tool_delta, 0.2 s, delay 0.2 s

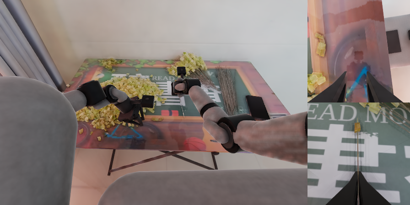R 140 566 643, -3 70 72, 100 0 5, 1. L -49 496 368, 49 87 -6, -14 1 -99, 26. Base. Camera 586, 0 72 69, 100 0 0

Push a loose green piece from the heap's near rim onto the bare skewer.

R501501501501500500499 L500500500500500500501 B500500500
